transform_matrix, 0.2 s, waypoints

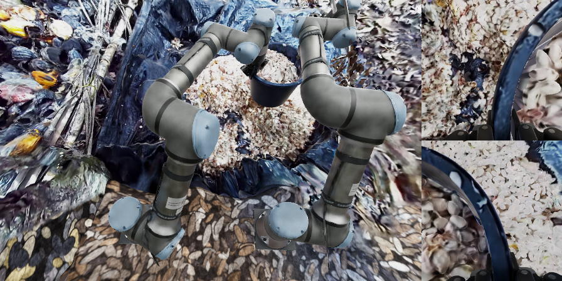R 780 -435 347, 20 25 -95, 46 -88 -14, 19. L 645 -190 341, 14 -3 -99, 46 -88 9, 21. Camera -150 -32 1099, 50 3 -87, 4 -100 -1
right matrix: 0.868 0.456 0.197 0.780 0.405 -0.880 0.248 -0.435 0.287 -0.136 -0.948 0.347; gripper: 0.019
left matrix: 0.875 0.464 0.135 0.645 0.472 -0.881 -0.028 -0.190 0.106 0.088 -0.990 0.341; gripper: 0.021

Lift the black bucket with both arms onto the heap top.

right matrix: 0.866 0.453 0.209 0.800 0.399 -0.880 0.256 -0.420 0.300 -0.138 -0.944 0.356; gripper: 0.000
left matrix: 0.883 0.446 0.148 0.669 0.457 -0.888 -0.046 -0.183 0.110 0.108 -0.988 0.350; gripper: 0.000
